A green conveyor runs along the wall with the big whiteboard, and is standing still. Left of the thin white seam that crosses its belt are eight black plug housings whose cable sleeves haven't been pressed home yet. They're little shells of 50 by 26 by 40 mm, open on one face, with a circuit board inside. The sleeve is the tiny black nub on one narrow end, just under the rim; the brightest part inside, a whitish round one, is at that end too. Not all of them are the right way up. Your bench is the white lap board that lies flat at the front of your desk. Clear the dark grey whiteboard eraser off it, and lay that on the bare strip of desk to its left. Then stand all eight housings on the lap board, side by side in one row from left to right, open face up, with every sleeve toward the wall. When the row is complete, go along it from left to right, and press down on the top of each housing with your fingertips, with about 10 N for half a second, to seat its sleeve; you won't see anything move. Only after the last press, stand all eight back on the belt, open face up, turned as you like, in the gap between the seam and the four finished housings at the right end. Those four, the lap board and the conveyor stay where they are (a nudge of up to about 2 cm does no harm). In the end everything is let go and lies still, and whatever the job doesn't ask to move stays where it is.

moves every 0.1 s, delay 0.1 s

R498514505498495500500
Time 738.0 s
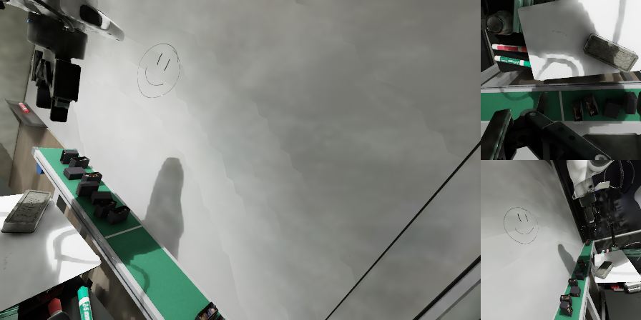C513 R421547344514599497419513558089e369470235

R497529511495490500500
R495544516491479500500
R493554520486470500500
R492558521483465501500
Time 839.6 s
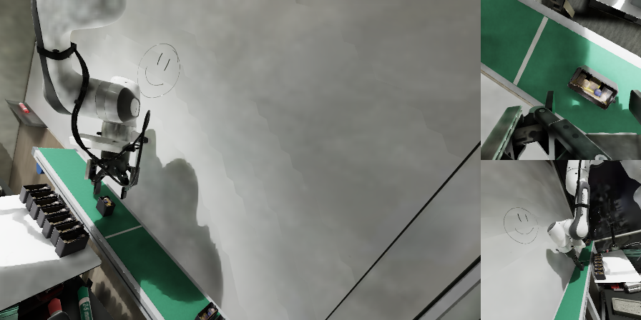C513 R441605385524595482404526508077e409461314

R500506495522541520500
R498505496514526513500
R497504497508513507500
R495501498504504502500
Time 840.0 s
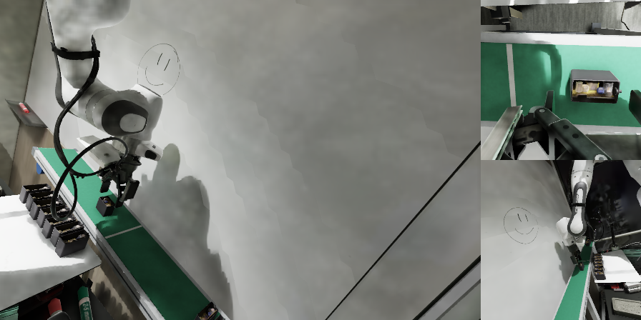C513 R443607384501600497413502549077e412459309

R494500500
R496499499
R497499499
R499499498
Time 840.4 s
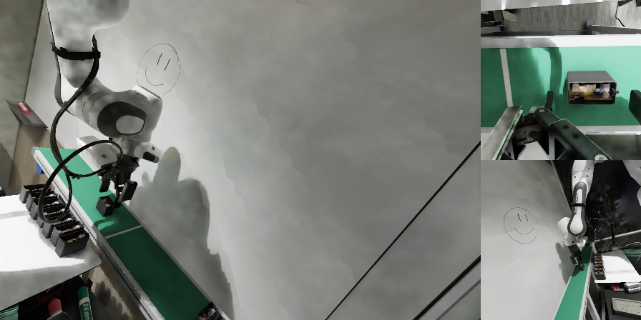C513 R442607384500600499414500551077e412459309

R500499498
hold
hold
hold
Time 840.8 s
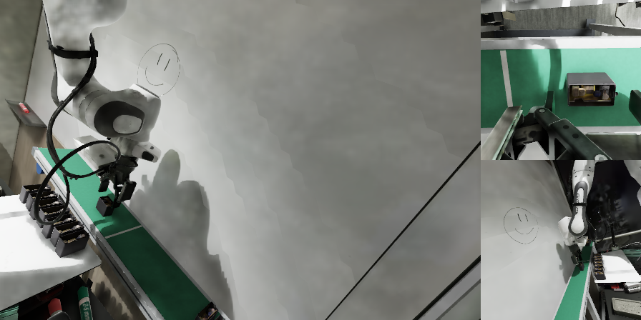C513 R441607384500600500414500551077e412458308

hold
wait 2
R499508501
R499515500
R499520500
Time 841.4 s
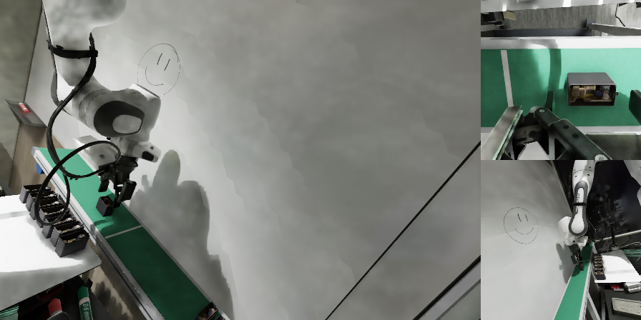C513 R441607384500600500414500550077e412458308

R500524501
R501520502499501500488
R502515502499501500488
R504509502499501499492
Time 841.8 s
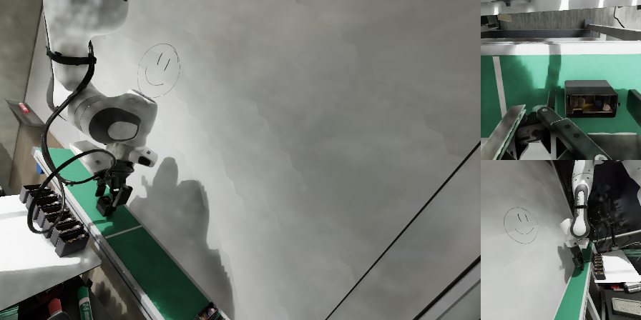C513 R440611383499600501414499550065e413460310

R505506503
R505505503
R505505503
R504505503
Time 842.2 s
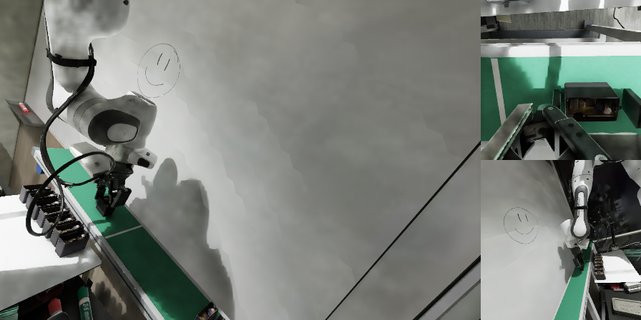C513 R440612383499600501414499551065e414460311

R503504504
R501503504
R499501503
R499500502500500500460
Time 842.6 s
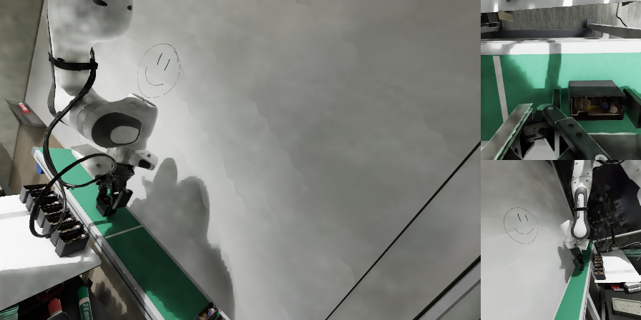C513 R441613384500600500414500551065e415461312

R499499500500499500460
R500498499500500500460
R500498499500500500460
R500491496500500500460
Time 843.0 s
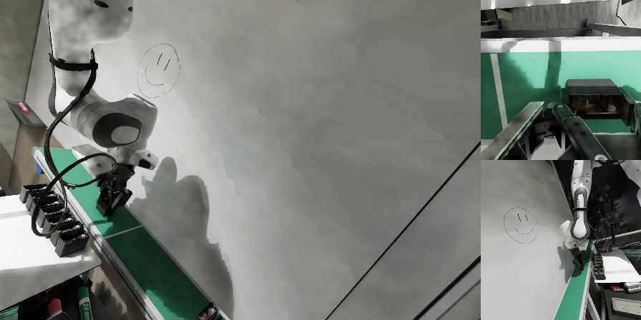C513 R441613384500600500414500551051e415461312

R501484493500501500460
R511480482500515500490
R520478470499529501490
R528482457498543501490
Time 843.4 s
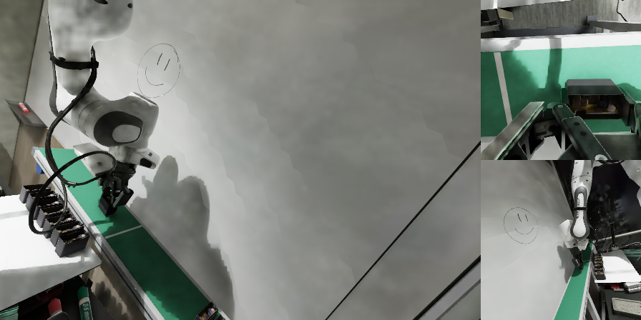C513 R443611384501600501418500557051e414460311

R531486451498551502490
R531489449499556502490
R530492449499558502490
R527493449499559502490
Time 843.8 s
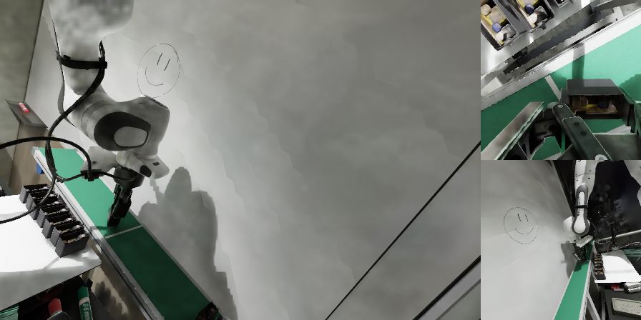C513 R455609372501600499456501590051e414458306

R525493450499559502490
R517493448499558502490
R511493446500557502490
R492493448500543502490
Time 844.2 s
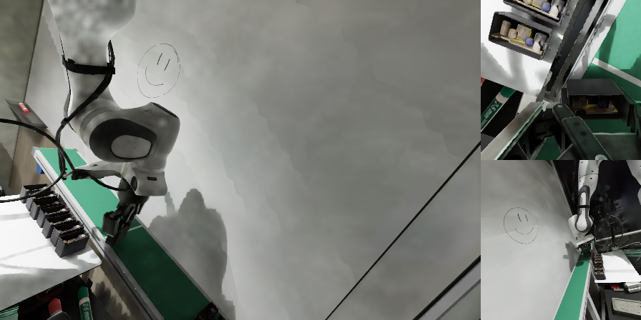C513 R466609359501600498514502599051e415457301

R477493450500530502490
R466496459501517502490
R463499466502509501490
R471502477502504500490
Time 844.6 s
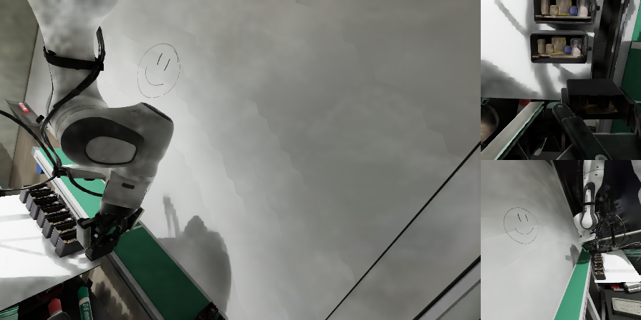C513 R462609346499600496543504590051e413455296

R479504486
R488502493
R492500496
R494498498
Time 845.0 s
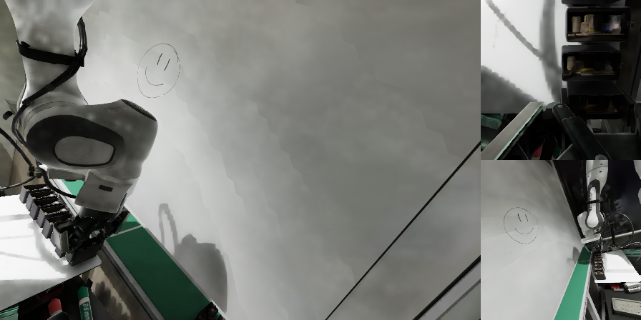C513 R457611342499600497545503589051e411454293

R494498498
R494498498
R494498498
R495498498
R497497498
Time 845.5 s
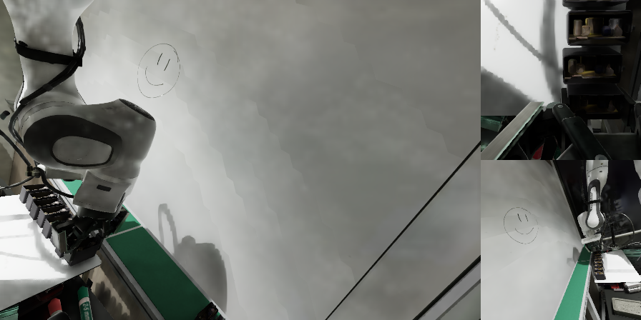C513 R456611342499600498545503589051e411454293

R499497498
R501498498
R501499498
hold
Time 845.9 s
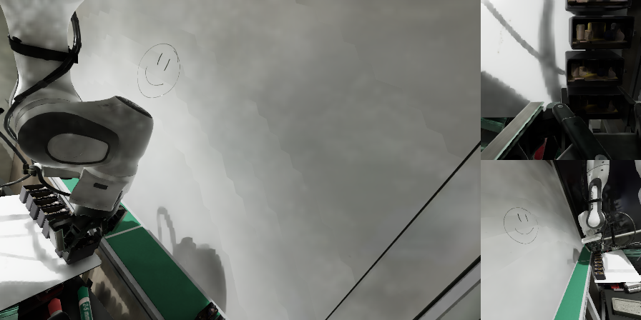C513 R456610342499600498545502589051e410454292

hold
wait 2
R501503500
R501506500
R501506500500500500527
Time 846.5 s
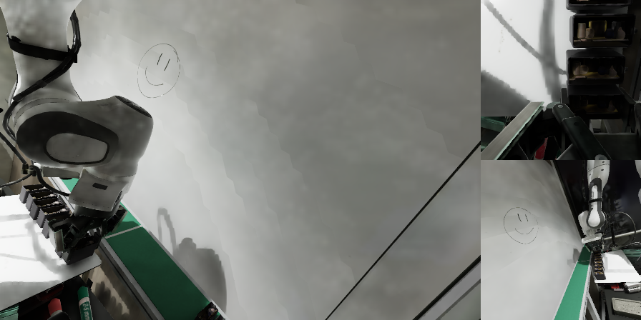C513 R456610342499600498546502589051e409454292

R501506500500500500527
R501506500499500500527
R501506500499500500518
R501505500499500500509
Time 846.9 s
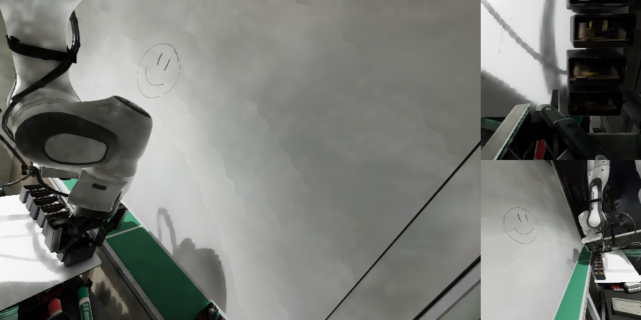C513 R456611342499600498545502589073e410454292

R501503501
R501491500
R501478500
R493468503500488500500
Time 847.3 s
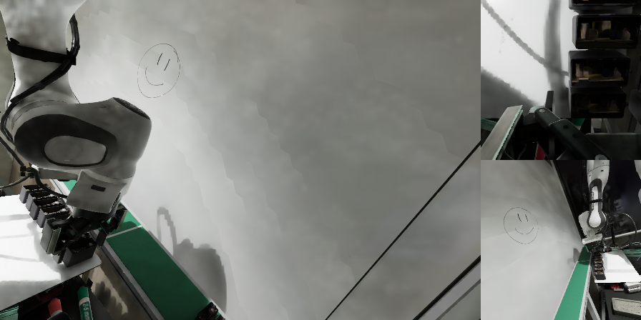C513 R455611341499600498545502589077e409454292

R485461505499475499500
R475464509498459498460
R467471511497448498460
R461481512495442499460
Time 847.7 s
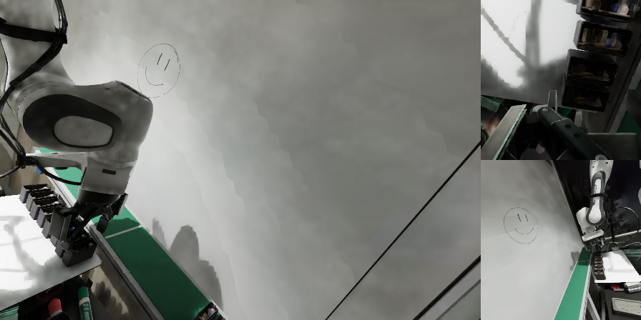C513 R452603345503600497515502599062e403452285

R460487511494439500460
R461491512493438500460
R463493512493437501460
R463494512493437502469
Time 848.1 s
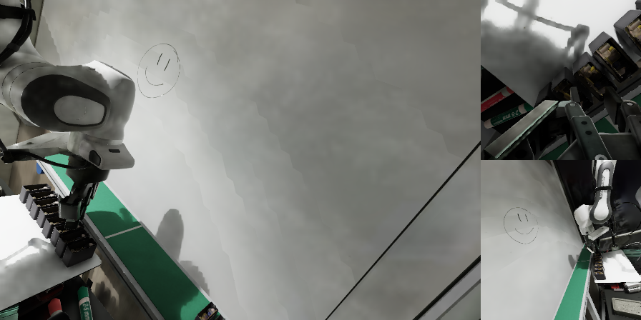C513 R442601349507600495462507592027e400451282

R464495512493436503479
R465494512493436504489
R466494513494436504500
R467494513494437505500
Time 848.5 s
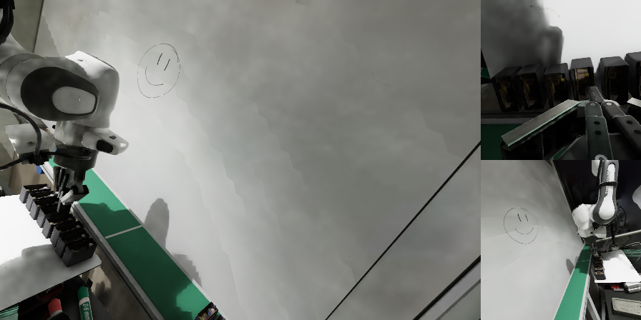C513 R432601354508600495414510550000e399451283

R467494514495437506500
R467494516495437507500
R466494517496438508500
R465495518496438508500
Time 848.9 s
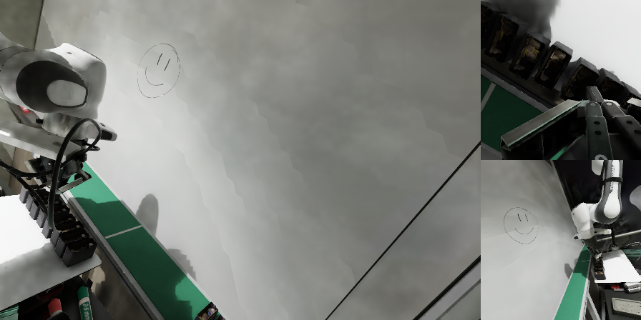C513 R422601358508600496401507487000e399451283

R465496519497438508500
R463498520498439508500
R462500521499440509500
R468506519499456507500
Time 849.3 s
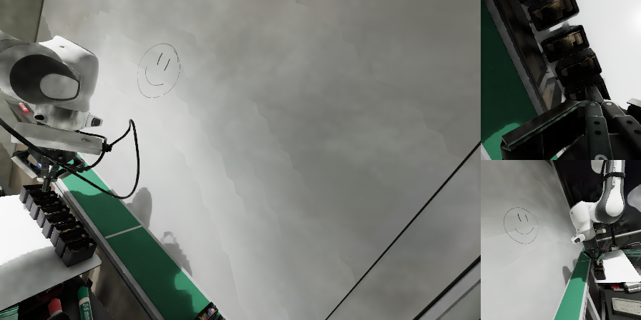C513 R411600364503600498433501425000e399452285

R475512516499471505500
R485511512499484503500
R492508509500492503500
R496503508500496503500
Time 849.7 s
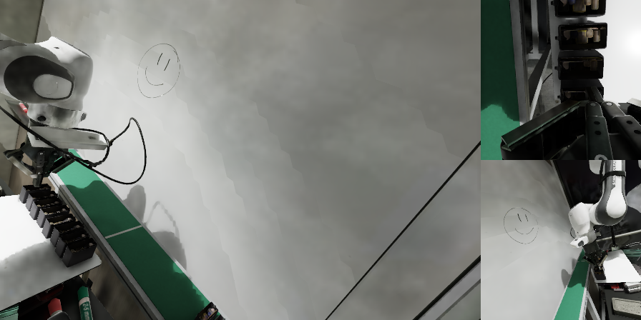C513 R405602366501600498452499412000e399452289

R497500508500498503500
R497498508501498502500
R496498507
R497498505
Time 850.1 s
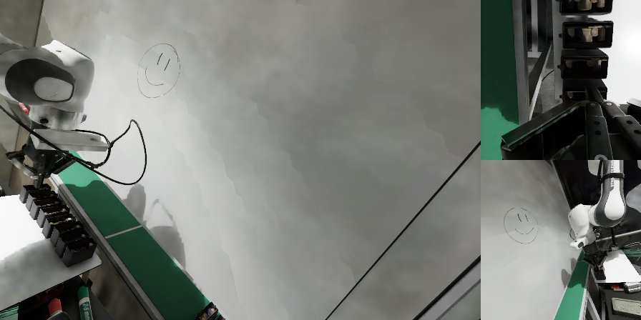C513 R405603367501600498454498411000e399452291

R498499503
hold
hold
hold
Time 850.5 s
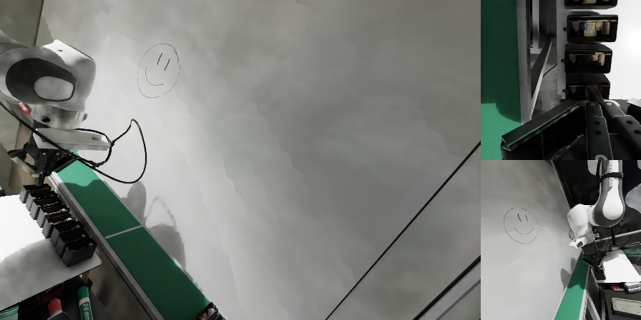C513 R404603368499600498455498411000e399452291

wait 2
R499503502
R498505504
R498506505
R499507507
R500507504
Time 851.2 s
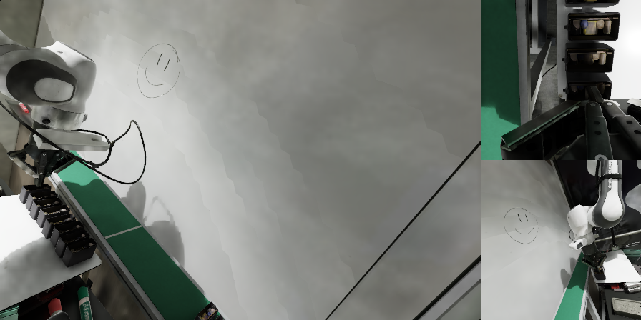C513 R404604369499600498454498411000e398452293

R500507501
R500506499
R499506497
R499506496499500500500
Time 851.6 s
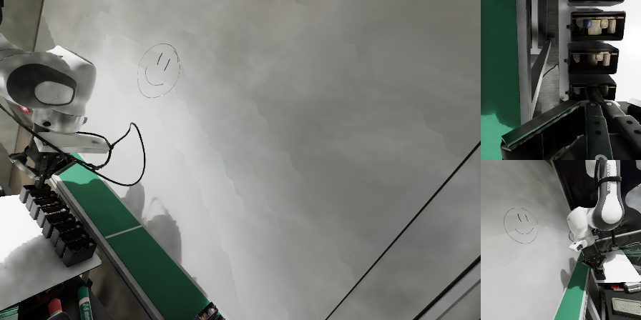C513 R404605369499600498454498411000e398453295

R499507495
R499509493
R499512491498500500500
R499514488
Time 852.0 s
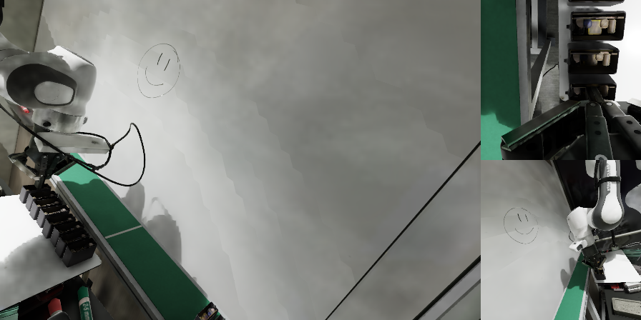C513 R404605369499600498454497411000e398453295

R498516486497500499500
R498516486497500499500
R498516486497500499500
R498516486497500499500
R498516486497500499500
R498516486497500499500
R498516486497500499500
R498516486497500499500
R498516486497500499500
R499505493498500499500
R499493500500500500500
R505488497
R511483494
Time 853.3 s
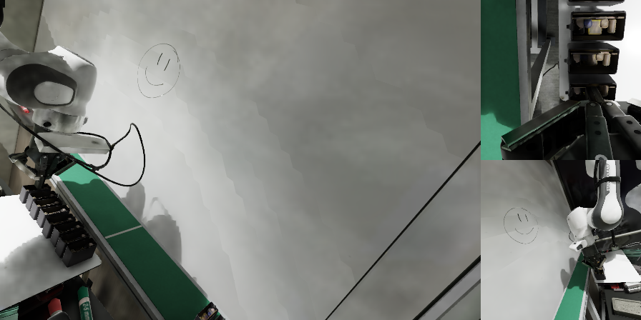C513 R404605369499600498454498411000e398453295

R521486487
R530490481
R526498484
R517504487500499499500
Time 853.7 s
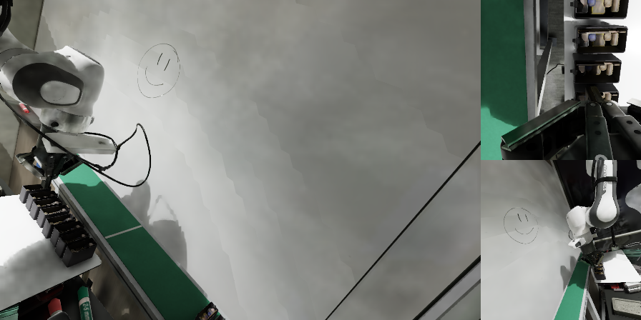C513 R410603368498600498453498412000e399453292

R507505489
R502506491
R502506491
R502506491500499498500
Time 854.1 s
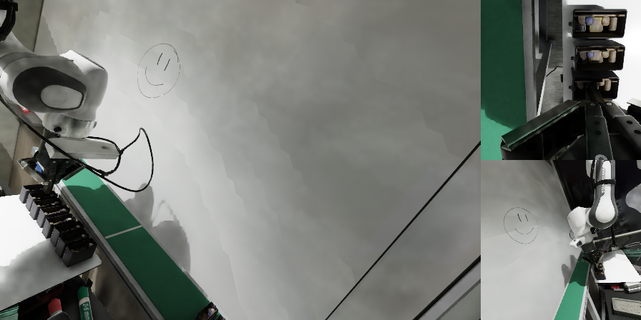C513 R412604367498600498454497411000e400453292

R502506490
R501506491499499499500
R501507489
R501510487498499498500
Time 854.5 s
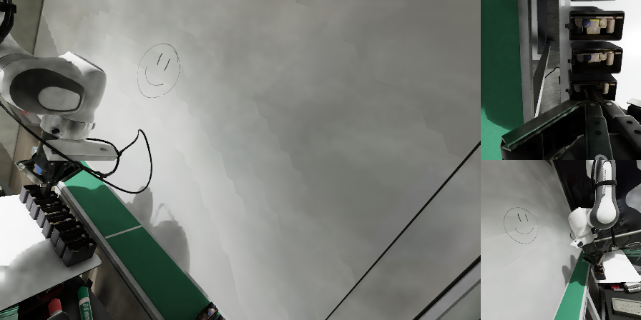C513 R412605366498600498454497411000e400453292

R501512484497499498500
R500514482497499498500
R500514482497499498500
R500514482497499498500
R500514482497499498500
R500514482497499498500
R500514482497499498500
R500514482497499498500
R500514482497499498500
R500514482497499498500
R501504489499499499500
R502493497500499499500
R507488493
R512483490
R521485483
R529490477
R524498481
R515505486501499499500
